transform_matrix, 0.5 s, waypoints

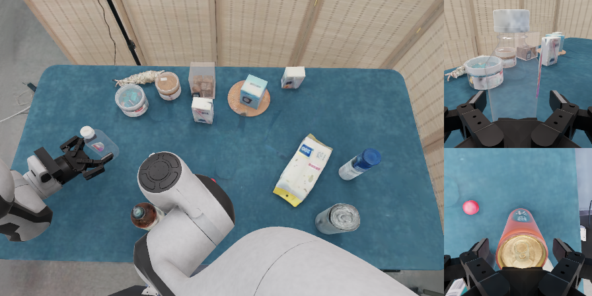R 331 87 124, -2 1 -100, -99 12 2, 85. L 503 389 77, 75 -62 -24, -63 -77 0, 85. Camera 235 -28 840, 36 5 -93, 10 -99 -1
right matrix: -0.120 -0.993 -0.021 0.331 -0.993 0.120 0.010 0.087 -0.007 0.022 -1.000 0.124; gripper: 0.085
left matrix: 0.182 -0.634 0.751 0.503 -0.151 -0.773 -0.616 0.389 0.972 -0.001 -0.236 0.077; gripper: 0.085

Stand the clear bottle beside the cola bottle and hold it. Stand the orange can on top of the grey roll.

right matrix: -0.122 -0.992 -0.003 0.330 -0.992 0.122 0.001 0.085 0.000 0.003 -1.000 0.122; gripper: 0.023
left matrix: 0.200 -0.627 0.752 0.504 -0.165 -0.779 -0.605 0.396 0.966 -0.003 -0.260 0.079; gripper: 0.021
